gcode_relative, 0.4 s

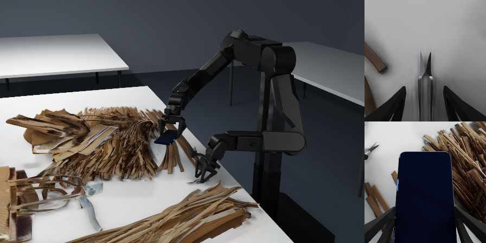R 440 11 127, 38 45 -81, 76 -65 0, 82. L 390 270 22, 50 3 -86, 3 -100 -2, 52. Camera 982 1691 839, -32 -88 -34, -94 34 0

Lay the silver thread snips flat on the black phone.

T1 G91 G1 X0.0 Y0.0 Z0.0 A0.0 B0.0 C0.0 S41.4
T2 G91 G1 X0.0 Y0.6 Z-3.2 A0.0 B0.0 C0.0 S52.1
